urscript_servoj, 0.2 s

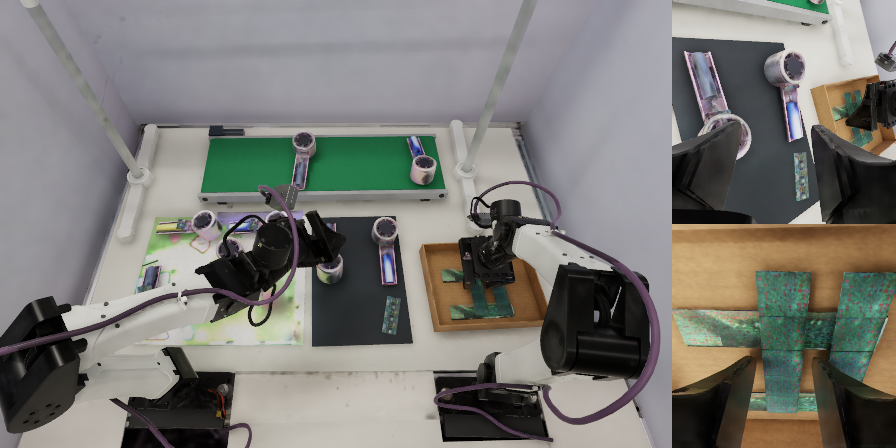R joints -6 87 46 -38 -2 -8, 242 -325 20, 19 1 -98, 5 -100 0, 45. L joints -51 71 38 10 -16 -46, 266 23 167, 78 -51 -37, -22 -77 60, 56. Camera -113 9 851, 52 0 -86, 2 -100 2
servoj([-0.0996, 1.5098, 0.8024, -0.6671, -0.0401, -0.1369]) # right
rq_move(122) # right
servoj([-0.8926, 1.2309, 0.6639, 0.1808, -0.2807, -0.8071]) # left
rq_move(89) # left

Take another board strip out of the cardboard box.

servoj([-0.1014, 1.5067, 0.7953, -0.6696, -0.0418, -0.1375]) # right
rq_move(124) # right
rq_move(88) # left
